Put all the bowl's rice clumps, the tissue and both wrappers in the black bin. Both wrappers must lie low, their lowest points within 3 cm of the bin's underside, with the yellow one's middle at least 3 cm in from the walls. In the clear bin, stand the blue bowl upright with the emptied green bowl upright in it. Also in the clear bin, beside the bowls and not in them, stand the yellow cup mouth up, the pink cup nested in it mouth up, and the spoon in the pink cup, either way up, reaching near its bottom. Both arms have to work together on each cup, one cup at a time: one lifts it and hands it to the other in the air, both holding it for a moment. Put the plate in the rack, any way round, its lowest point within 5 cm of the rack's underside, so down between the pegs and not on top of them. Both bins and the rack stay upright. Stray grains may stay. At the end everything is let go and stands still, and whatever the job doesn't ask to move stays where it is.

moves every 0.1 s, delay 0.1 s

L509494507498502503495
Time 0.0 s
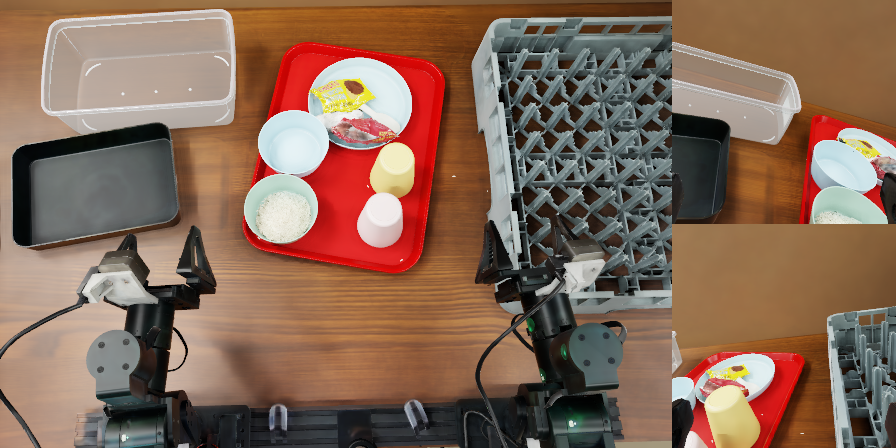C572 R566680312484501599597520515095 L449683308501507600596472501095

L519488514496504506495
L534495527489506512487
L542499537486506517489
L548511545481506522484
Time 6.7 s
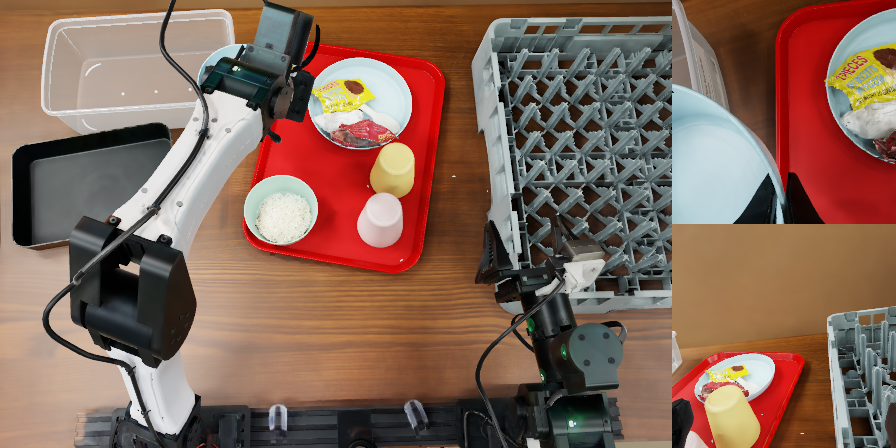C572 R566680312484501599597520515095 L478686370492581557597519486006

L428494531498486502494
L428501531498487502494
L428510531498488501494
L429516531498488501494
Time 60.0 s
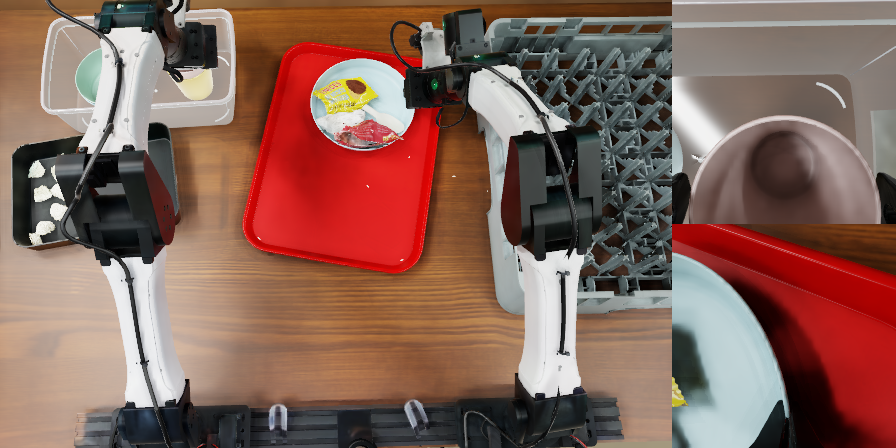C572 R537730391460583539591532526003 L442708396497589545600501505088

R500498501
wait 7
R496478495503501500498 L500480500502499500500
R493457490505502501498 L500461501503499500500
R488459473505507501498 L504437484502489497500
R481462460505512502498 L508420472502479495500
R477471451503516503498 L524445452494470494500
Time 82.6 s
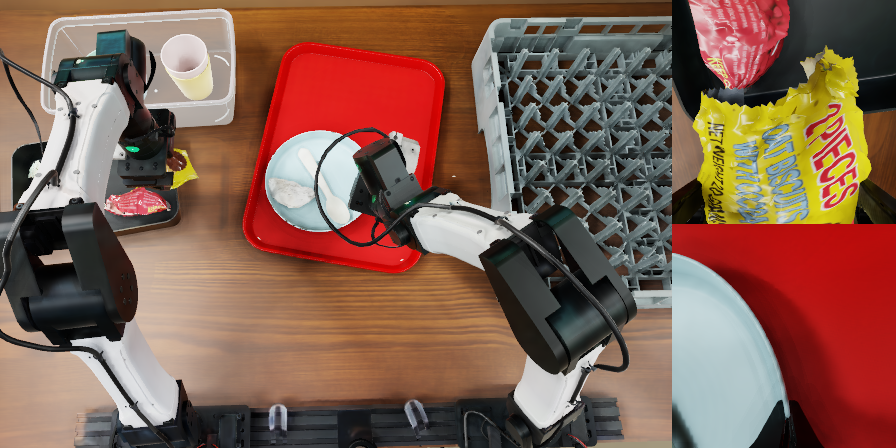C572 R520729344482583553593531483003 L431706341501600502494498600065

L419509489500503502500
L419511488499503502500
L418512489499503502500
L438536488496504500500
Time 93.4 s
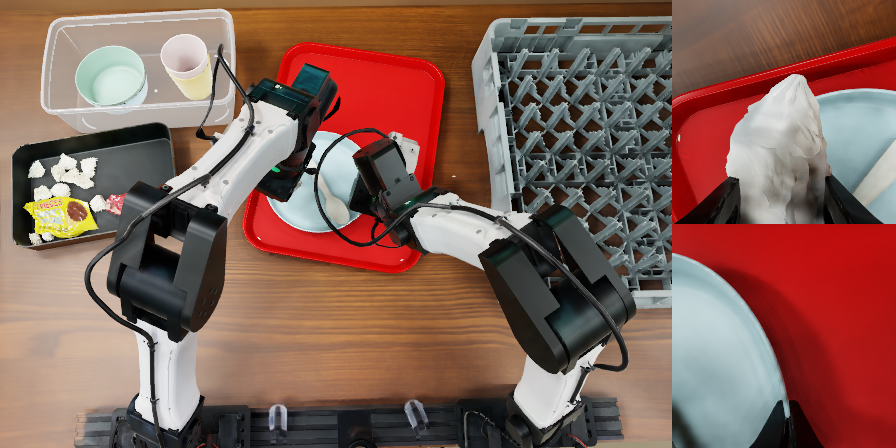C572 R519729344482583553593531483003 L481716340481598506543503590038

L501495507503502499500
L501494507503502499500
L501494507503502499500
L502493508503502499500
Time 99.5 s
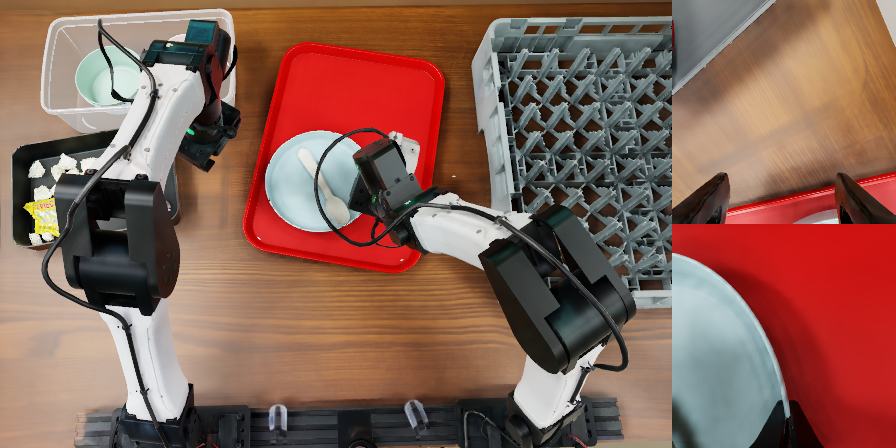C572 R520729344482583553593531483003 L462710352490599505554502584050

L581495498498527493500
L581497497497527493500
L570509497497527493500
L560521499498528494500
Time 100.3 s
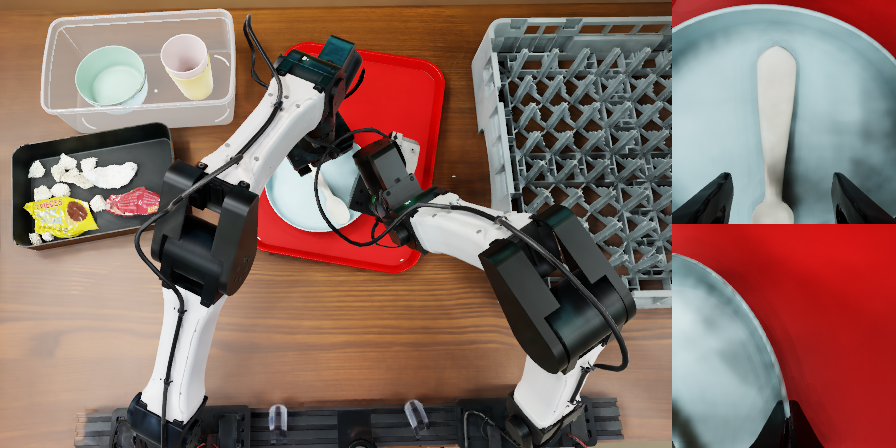C572 R520729344482583553593531483003 L498722350499600500587501550048

L497507497
L497503499
L497503498
L497503498
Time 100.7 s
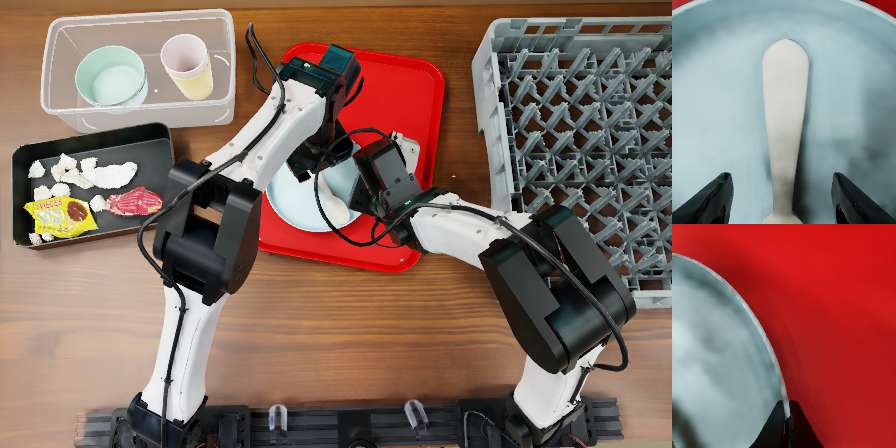C572 R520729344482583553593531483003 L498723349499600499587502549048

L498501499
hold
L499498501
L499498501
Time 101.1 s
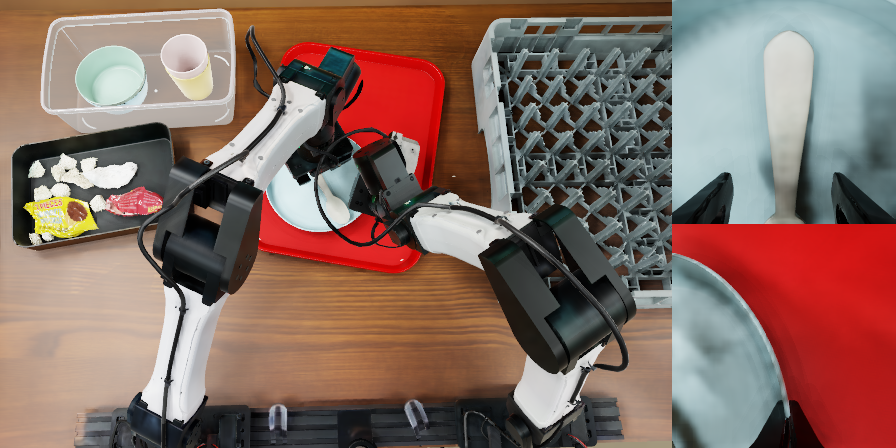C572 R520729344482583553593531483003 L498724348499600498587502549048

L499498501
L499497501
L500497501
L500497501
L500497501
L500497501
L500505501500500500494
L500512501500500500494
L499518500500501500492
L498522498499501501495
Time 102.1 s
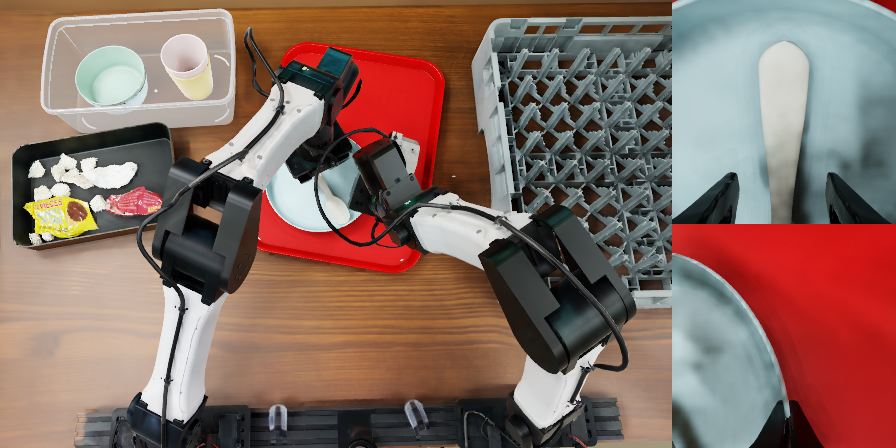C572 R520729344482583553593531483003 L498726350500600500587500549040

L498517497
L498512497
L498510497
L498510497
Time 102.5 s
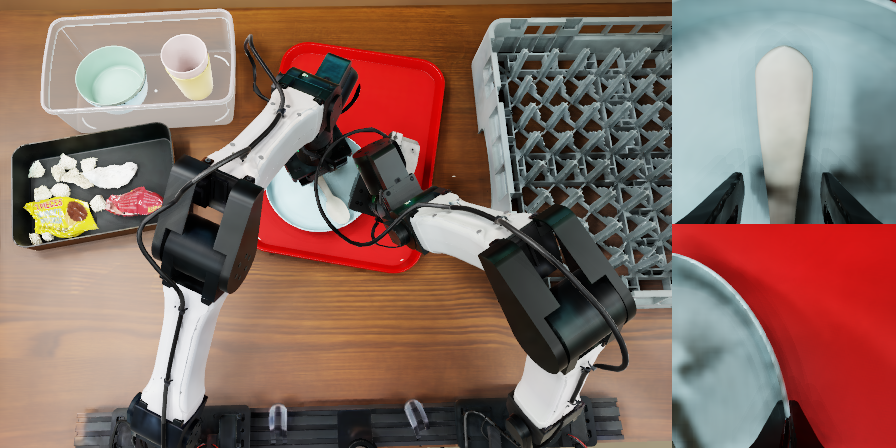C572 R520729344482583553593531483003 L498728349500600500587499549038

L498509497
L498509498
L499508498
L499508498
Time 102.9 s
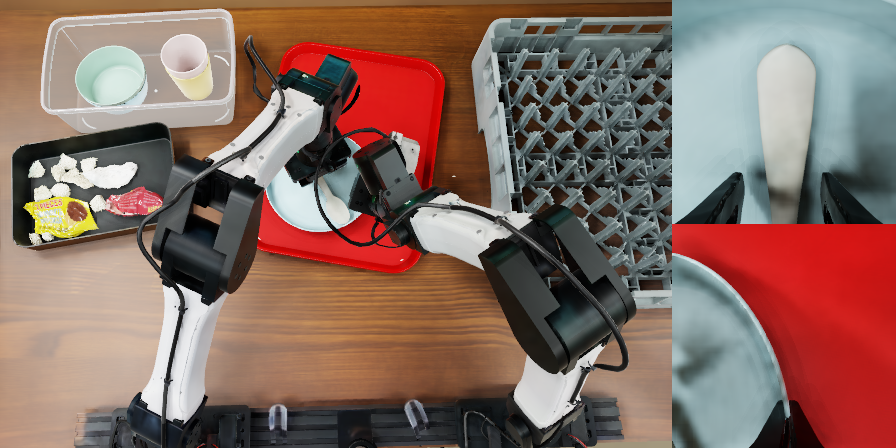C572 R520729344482583553593531483003 L497728349500600500588500548038

L499506499
L499503500
L500501500
hold
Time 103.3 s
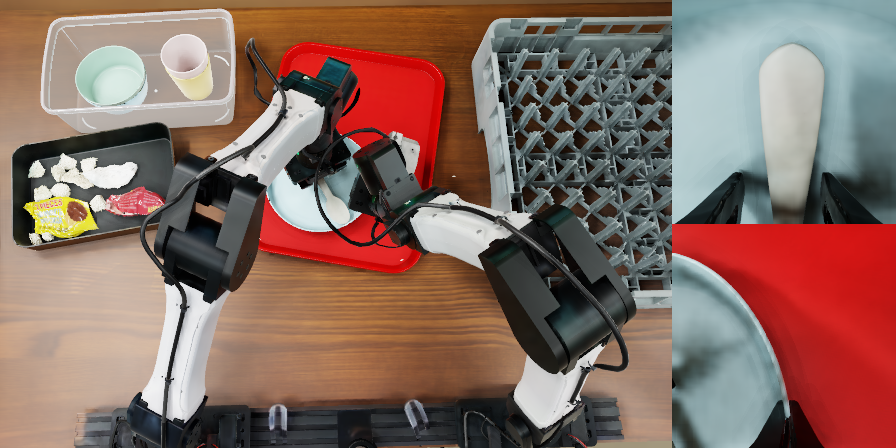C572 R520729344482583553593531483003 L497730349500600499588501548038

hold
L500500500500500500494
L500501500500500500494
L500500500500500500488
L500501500500500500488
L500500500500500500488
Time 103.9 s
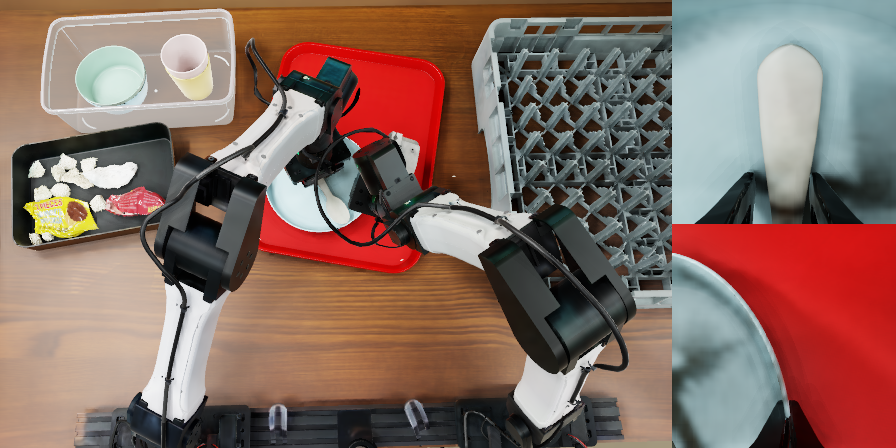C572 R520729344482583553593531483003 L497730349500600499588501548022

L500500500500500500488
L500500500500500500490
L500500500499500500491
L500500500500500500494
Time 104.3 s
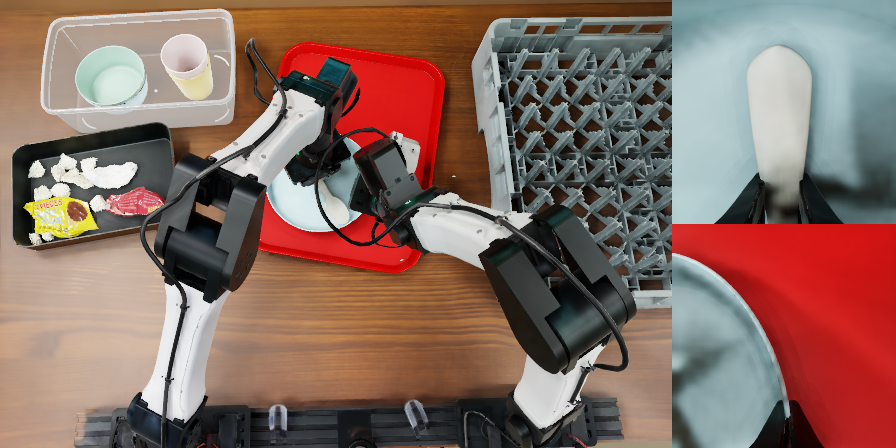C572 R520729344482583553593531482003 L497730349500600499588501548017

L500500500500500500494
L503473507504500498504
L505445513509500496500
L493427511517503500500
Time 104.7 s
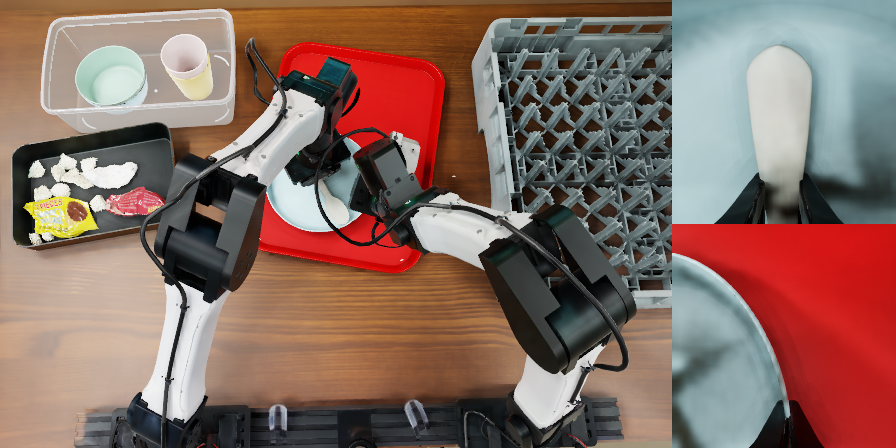C572 R520729344482583553593531482003 L497728349499600498588502548017

L480416506525506503500
L462410514533509507500
L452415527538510510500
L441428538538510513500
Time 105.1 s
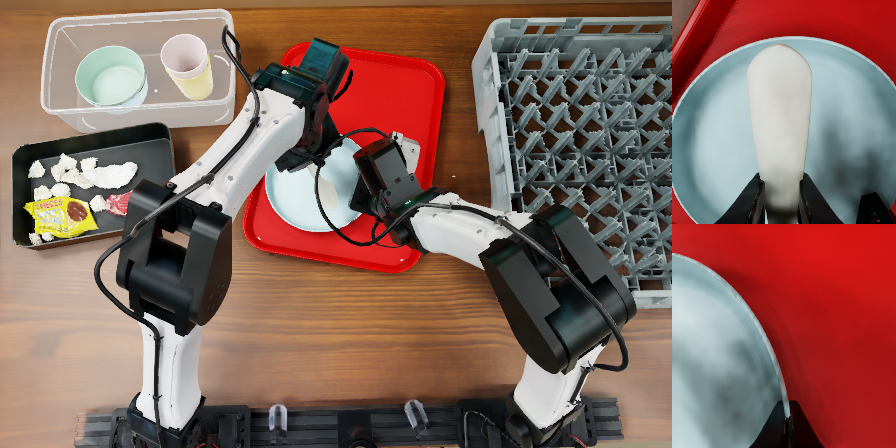C572 R520729344482583553593531482003 L490705354499596528591489540017

L435439539535510515500
R498470507504500501498 L435443539533511517500
R495440514508500502498 L438442537532512517500
R513420517508499490498 L441439535532512517500
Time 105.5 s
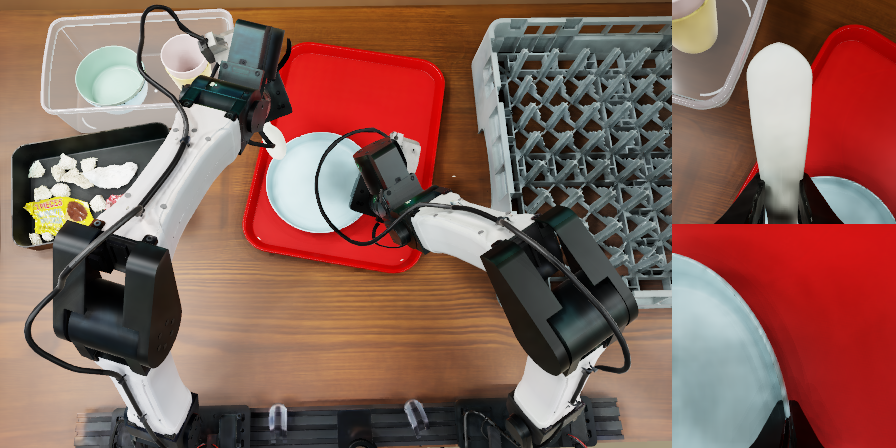C572 R520726343483584551594530482003 L470691371492577564595486529017

R531411520508499479498 L444438534532513517500
R550417518507499468498 L447450535529514517500
R561424517507499462498 L451463537526515516500
R565427516506499459498 L464470546523515514500
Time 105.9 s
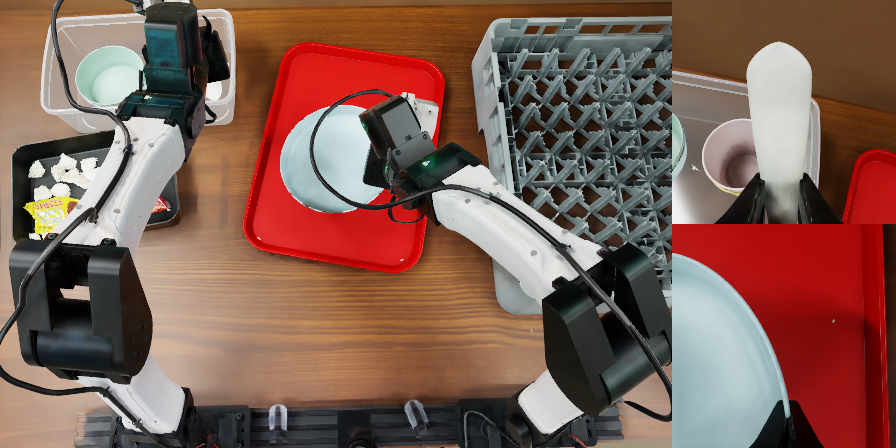C572 R532701346505585552599504484003 L448674386487545588598493518017

R567425514505498457498 L476480557519514511500
R568424514505498456498 L494514545508512507500
R568425513504498455498 L506532526503509504500
R570422510503499454498 L509534510501507502500
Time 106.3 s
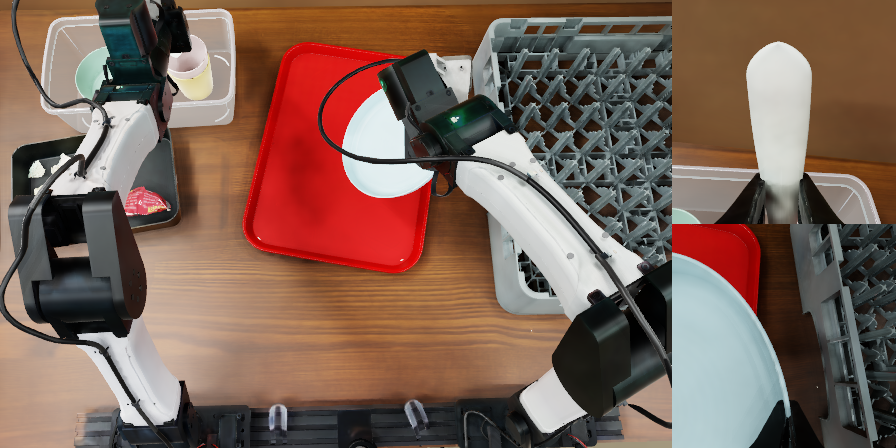C572 R551680349537576554592464487003 L440681401491533594600500510017

R571418507503500453498 L508533504501505501500
R575426504500500450498 L507535500500504500500
R578434498496500448498 L506535499
R575456495493500451498 L505532498
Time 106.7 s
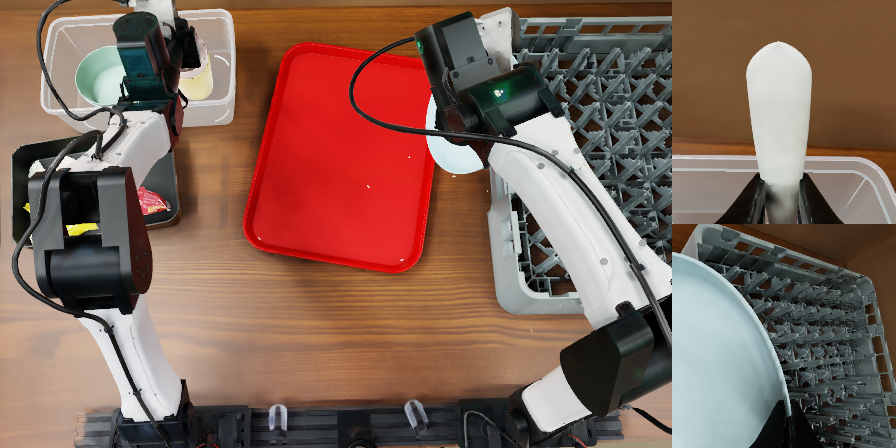C572 R572658355563550560570431483003 L441693402492532594600501508017

R570483489488502453498 L505529498
R551510487482502463498 L505516499
R534527487477502471498 L505506499
R516531494478501481498 L504496500
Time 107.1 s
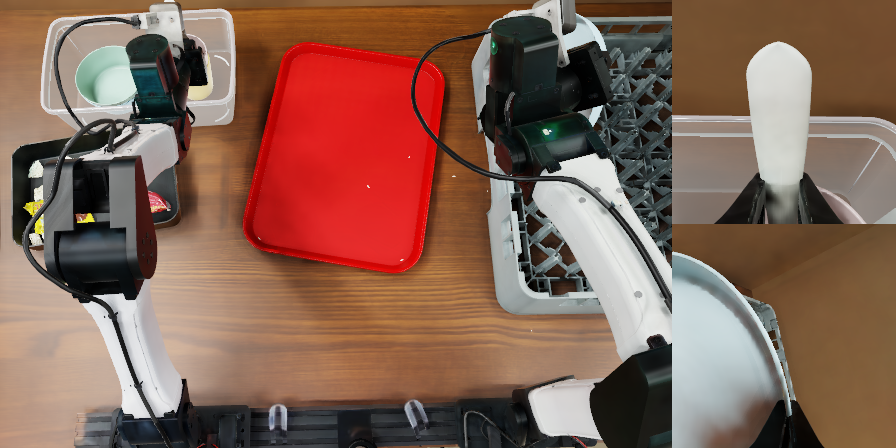C572 R590655355577524559543412481003 L441702401493534594600501507017

R508527498482501487499 L504492500502502500500
R504518499488501492499 L504493500
R504517499491502495499 L504493500
R504517499492502496499 L504493500
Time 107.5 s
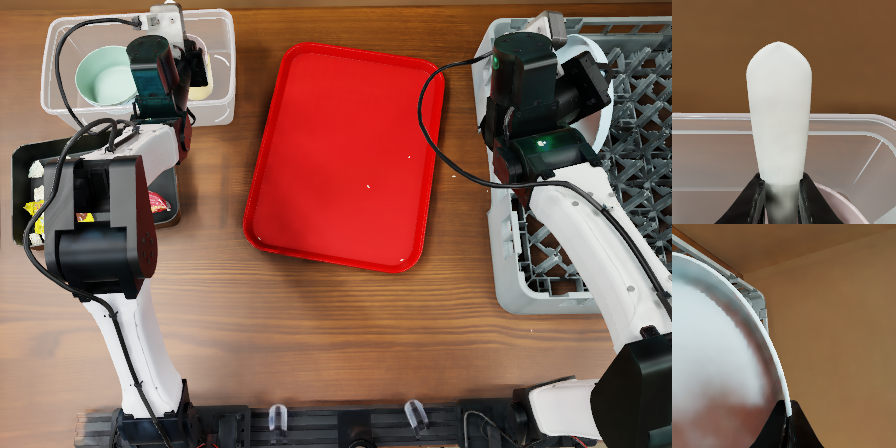C572 R590658354578524558536407489003 L441702401493534594600501507017

R504516499494502496499 L504494500
R504516499494502497499 L503494500
R504516499493502497499 L501494500
R503512499495502497499 L500494500
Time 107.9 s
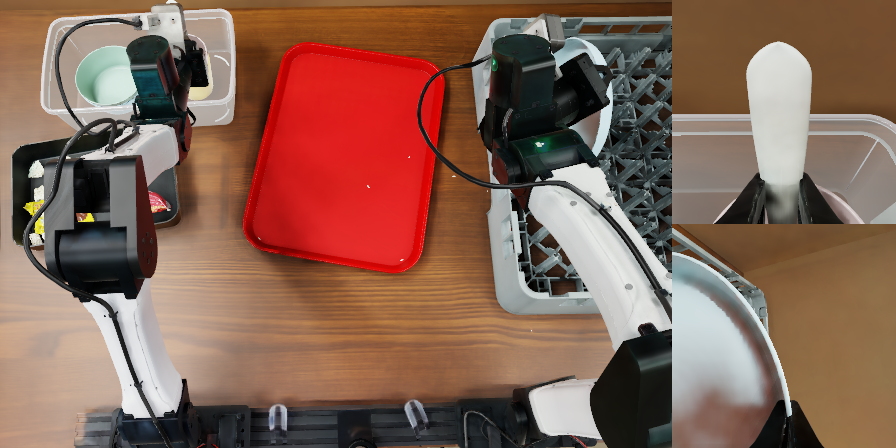C572 R591660354579524557534406492003 L441702401494534594600501506017

R502507499497502498499 L500494500
R501503499 L500494500
L500495500
L500494500
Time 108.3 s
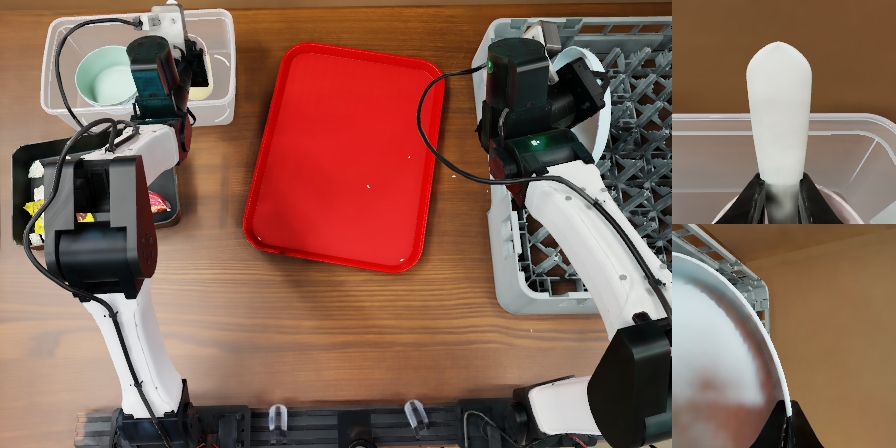C572 R591662354580524555532405495003 L441702401494534594600501506017

L500495500
L500495500
L499495500
L500495500
L500495500
L500497500
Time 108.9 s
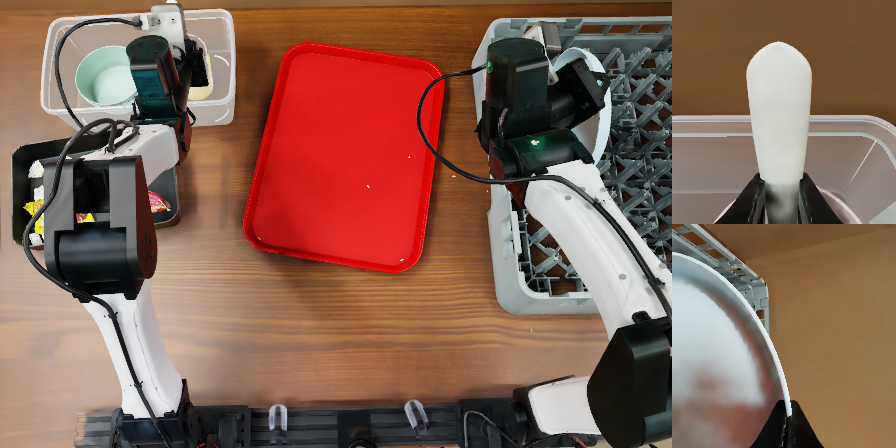C572 R592662354580524554532405495003 L441701401494533594600501506017

hold
hold
hold
L499501500500500500522
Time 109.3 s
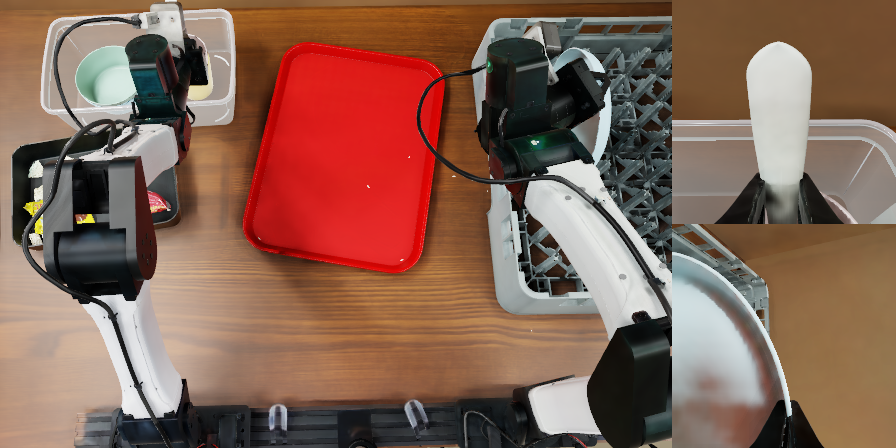C572 R592662354580524554532405495003 L441701401494533594600501506017

L499501500500500500522
L500501500500500500512
hold
hold
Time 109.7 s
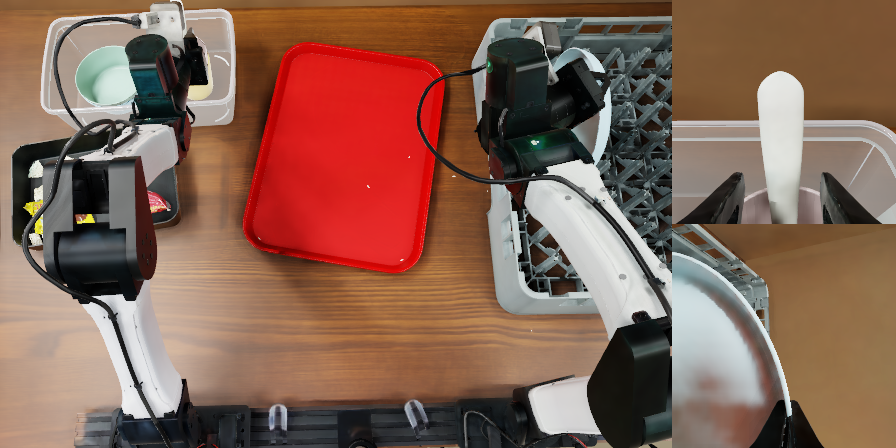C572 R592662354580524554532405495003 L441700401494533594600501506037

hold
R502511501 L500483487502500500500
R504524502 L501465475504500500500
R507538500498499501499 L501459455505500500500
R510550498494499502499 L501460442505500500500
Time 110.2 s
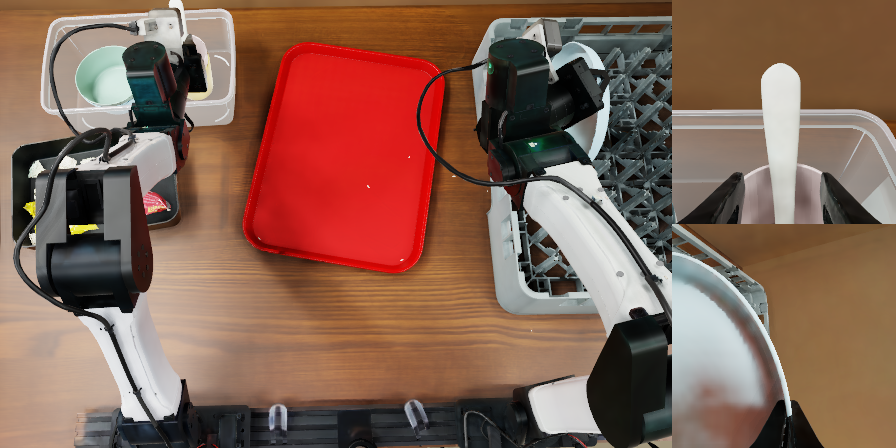C572 R592665355581522555533406490003 L442693393494530595600501506037

R511549498494498505499 L501477430
R512544499496498508499 L500490427498500500500
R512539499498498510498 L499494425
R511536500500497511499 L498493426
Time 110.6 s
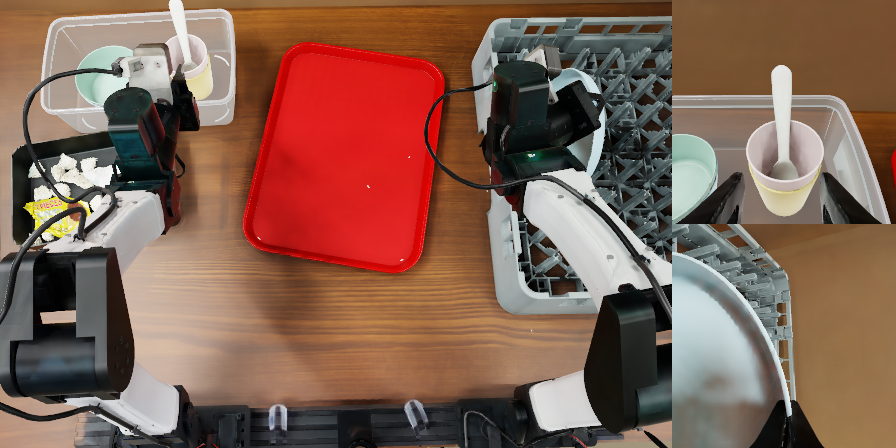C572 R596676354580528553537407494003 L443685371494528596600501506037

R505528500500497508499 L498493425497501500500
R501520500499497505499 L499495426497501500500
R498514500499497503498 L500493426
R499511499499498502498 L501493427498501500500
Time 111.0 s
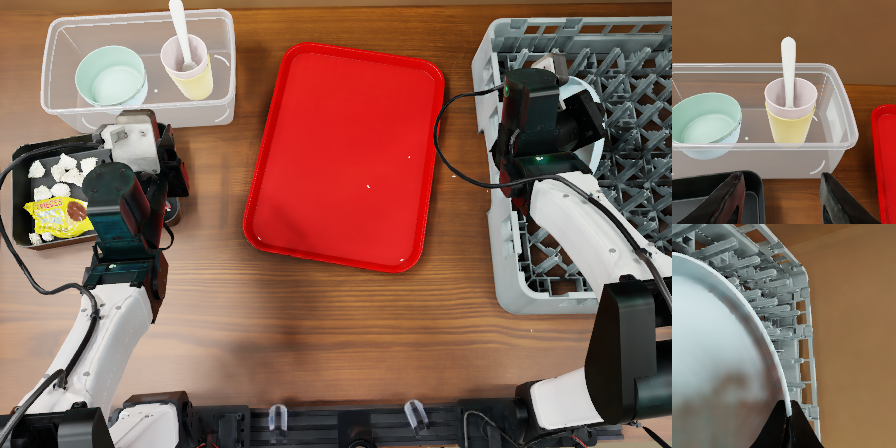C572 R599682355577533554543410493003 L443680339494530595600501506037

R499511497498498502499 L500494429
R500511497 L500492432
R500508498 L501485448502502500500
R500504499 L503478462503502501500
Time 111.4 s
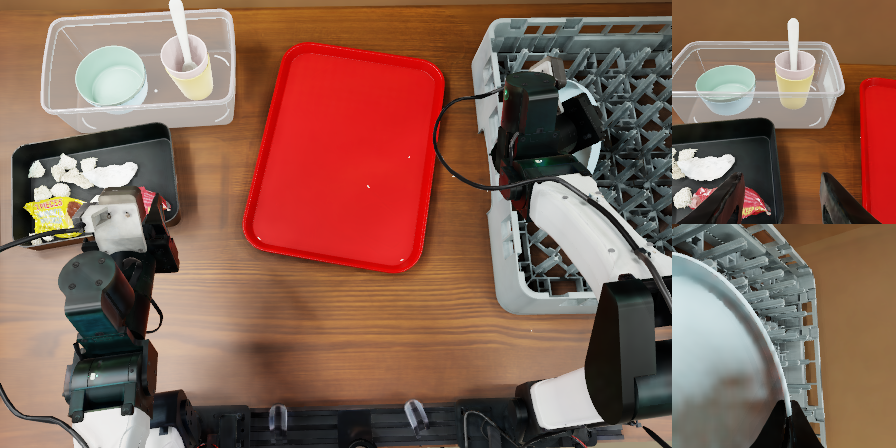C572 R599684354576535554544410495003 L443675314492528596600501507037

L504498483497503500500
L502511496493502499500
L501512502493502499500
L501510502494501499500
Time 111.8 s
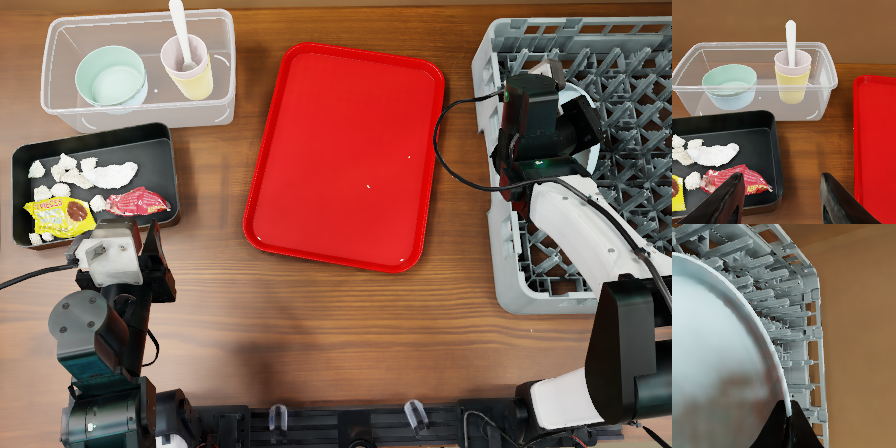C572 R598685354576535555545411496003 L443676309494530595600502506037

L501508501495501499500
L500507501495501499500
L500507501495501499500
L500507501496501499500
L501503502
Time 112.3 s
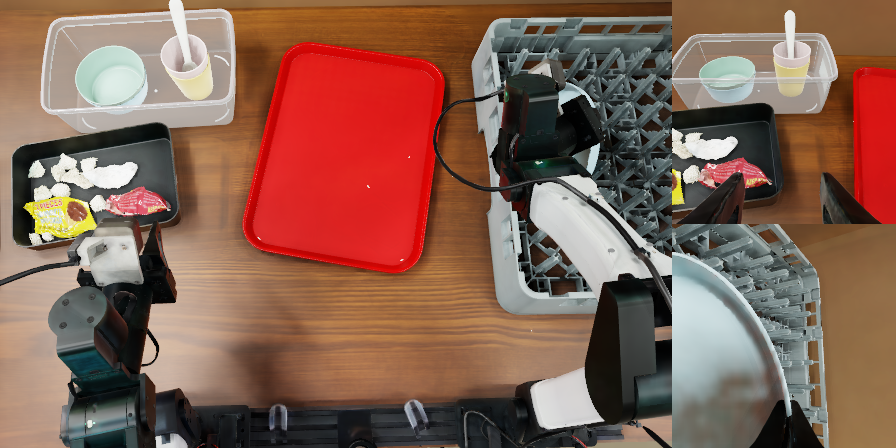C572 R598685354576535555545411496003 L443678309495533594600501505037

hold
hold
L500497500
L500497500
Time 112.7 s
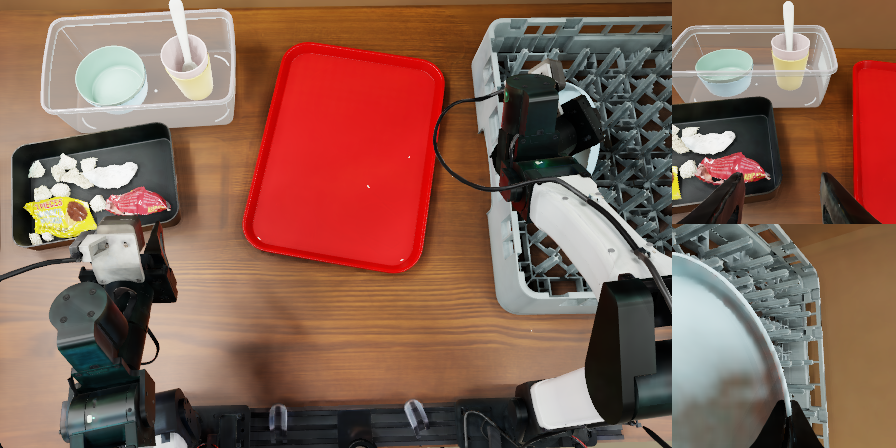C572 R598685354576535555545411496003 L444679310495535594600501505037

L500496500
L500496500
L499496500
L499497500
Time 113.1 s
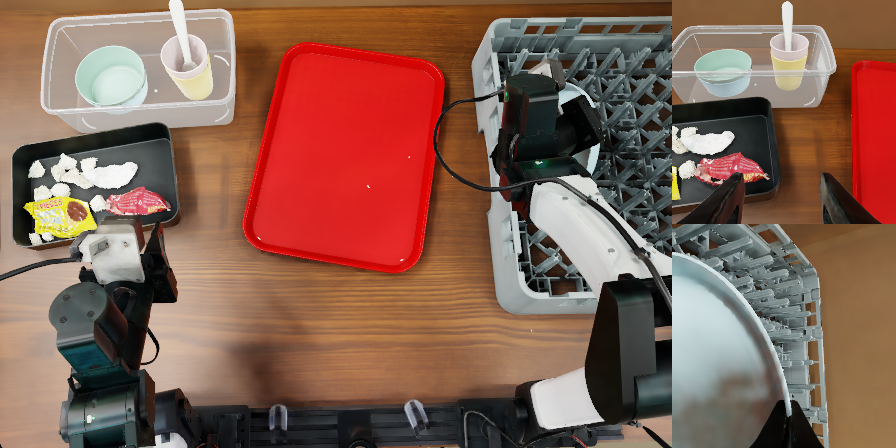C572 R598685354576535555545411496003 L444679310496535594600501504037

hold
hold
hold
hold
R500499500500501500527
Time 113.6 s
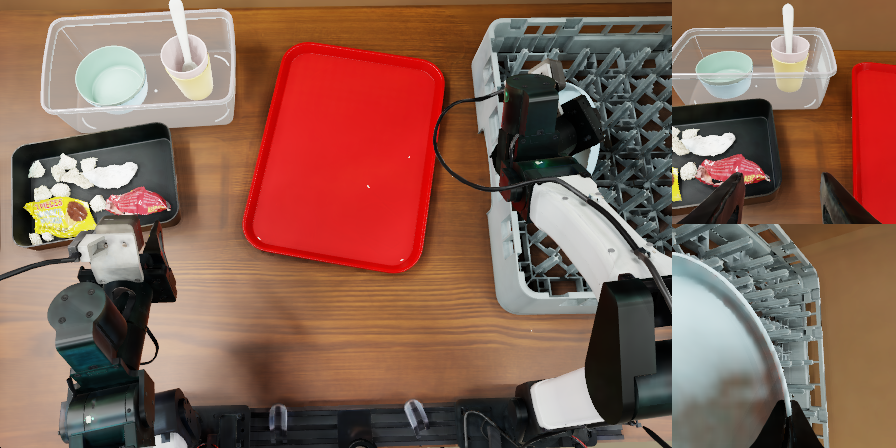C572 R598685354576535555545411496003 L443678310495534594600501505037

R500499499500501500527
R500499500500500500516
hold
hold
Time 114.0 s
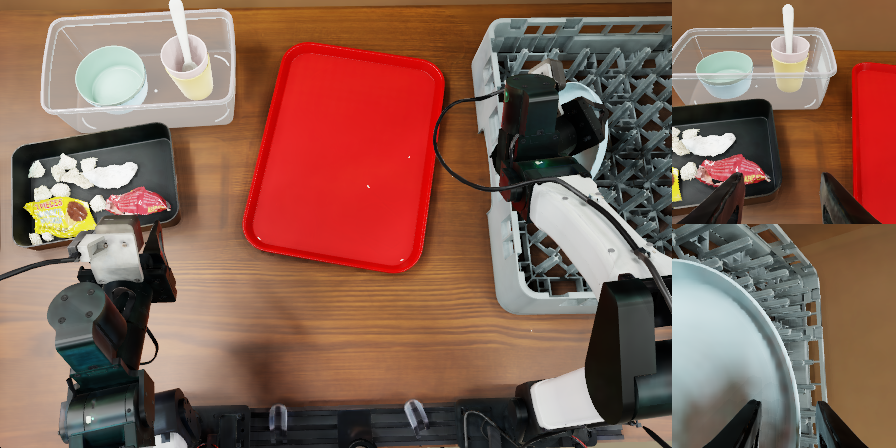C572 R598685354576535555545411495029 L443678310495534594600501505037

hold
R491479496504500500500
R482458492509500501500
R473445480511501502500
R466438471512501503500
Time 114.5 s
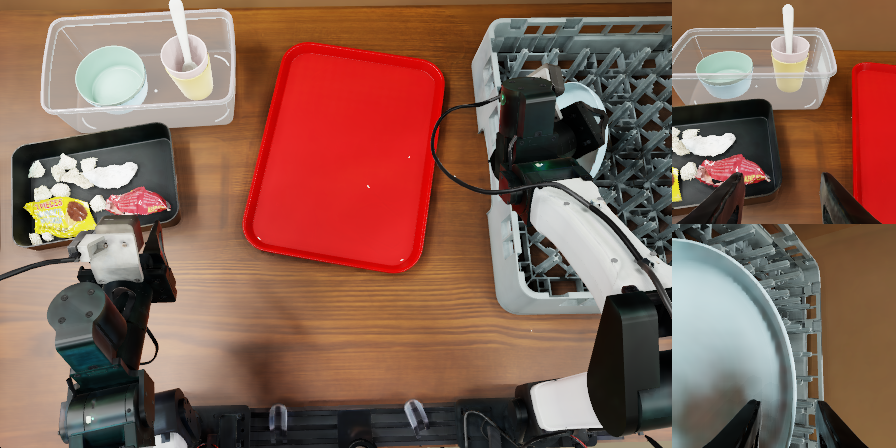C572 R595680349576537554544410499029 L443678310495534594600501505037

R468442464512502503500
R472445462513503504500
R479454469513503504500
R483460478515503505500
